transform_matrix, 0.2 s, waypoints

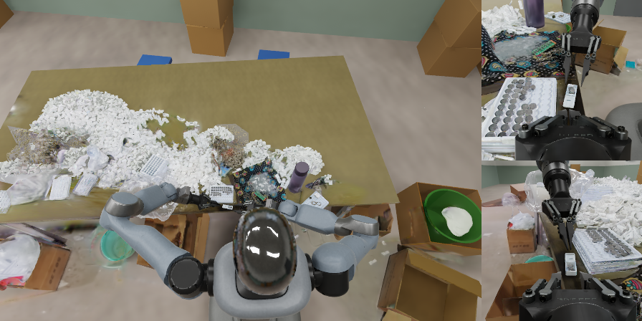R 385 83 11, 22 90 -38, 97 -23 0, 28. L 405 166 16, -5 -81 -58, -100 6 -1, 5. Camera -86 41 1325, 50 0 -86, -4 -100 -2
right matrix: 0.086 0.972 0.217 0.385 0.368 -0.233 0.900 0.083 0.926 0.002 -0.378 0.011; gripper: 0.028
left matrix: -0.040 -0.998 -0.047 0.405 -0.577 0.061 -0.814 0.166 0.816 -0.005 -0.578 0.016; gripper: 0.005

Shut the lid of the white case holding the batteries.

right matrix: 0.082 0.974 0.213 0.387 0.368 -0.228 0.902 0.083 0.926 0.004 -0.377 0.010
left matrix: -0.040 -0.998 -0.048 0.405 -0.577 0.062 -0.814 0.166 0.815 -0.005 -0.579 0.016; gripper: 0.004
